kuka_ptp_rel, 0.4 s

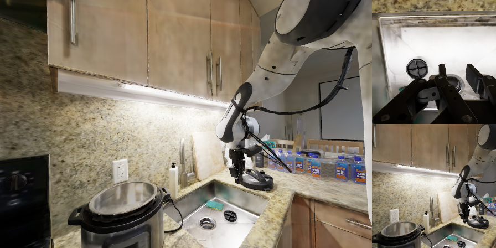R joints -11 1 -28 -135 -5 137 -32, 391 -326 304, -3 -8 -100, 3 100 -8, 29. Camera 110 327 588, 71 -71 1, -71 -71 -2

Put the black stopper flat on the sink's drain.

PTP_REL {A1 -1.95, A2 9.35, A3 1.13, A4 6.06, A5 8.10, A6 1.79, A7 -8.36}
GRIP(28.9)
